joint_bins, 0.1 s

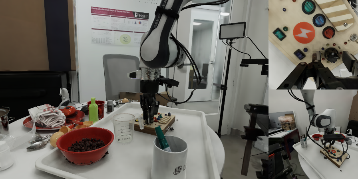R joints -2 44 -7 -118 14 161 -65, 559 -95 53, 0 1 -100, -71 70 0, 42. Camera 358 505 293, 40 -90 -18, -91 -41 2

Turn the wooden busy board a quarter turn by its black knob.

128 128 128 128 128 128 128 128
